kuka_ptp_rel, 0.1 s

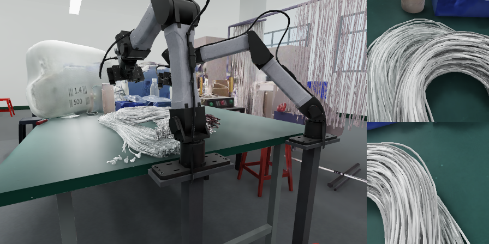R joints 43 135 122 -27 41 38, 521 82 179, 87 -7 -49, -17 -97 -15, 94. L joints 8 98 71 0 13 0, 516 296 213, 89 -11 -45, -6 -99 11, 93. Camera -438 527 229, 86 -47 -20, -48 -88 0

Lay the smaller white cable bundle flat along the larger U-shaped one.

R: PTP_REL {A1 -0.01, A2 0.28, A3 0.36, A4 -0.31, A5 0.04, A6 0.14}
L: PTP_REL {A1 -0.04, A2 -0.08, A3 -0.19, A4 0.16, A5 -0.08, A6 -0.08}
L: GRIP(94.0)
